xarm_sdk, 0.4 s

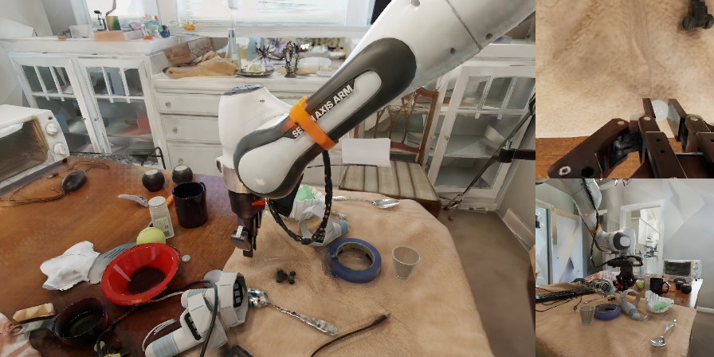R 672 142 43, 0 1 -100, -26 97 1, 20. Camera 384 532 507, 45 -73 -51, -85 -52 -1
arm.set_servo_cartesian([672.5, 142.4, 43.3, 179.3, 0.0, -164.9])
arm.set_gripper_position(194)

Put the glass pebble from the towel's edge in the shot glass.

arm.set_servo_cartesian([599.7, 111.6, 71.0, 180.2, 0.1, -164.4])
arm.set_gripper_position(0)
